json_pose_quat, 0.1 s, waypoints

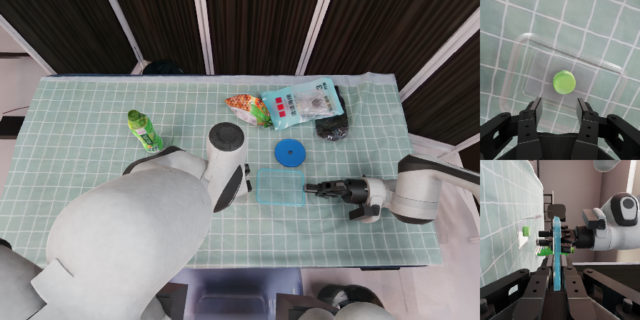R 390 -202 104, -4 100 3, 0 -3 100, 8. L 402 47 62, 2 4 -100, -36 93 2, 44. Camera 170 -2 831, 37 2 -93, 9 -100 2
{"right": {"position": [0.390, -0.202, 0.104], "rotation": [0.013, 0.013, -0.695, -0.719], "gripper": 0.008}, "left": {"position": [0.402, 0.047, 0.062], "rotation": [0.015, -0.183, 0.983, 0.015], "gripper": 0.044}}

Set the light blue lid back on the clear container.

{"right": {"position": [0.390, -0.168, 0.105], "rotation": [0.014, 0.010, -0.694, -0.720], "gripper": 0.000}, "left": {"position": [0.411, 0.055, 0.124], "rotation": [-0.001, -0.191, 0.982, 0.001]}}
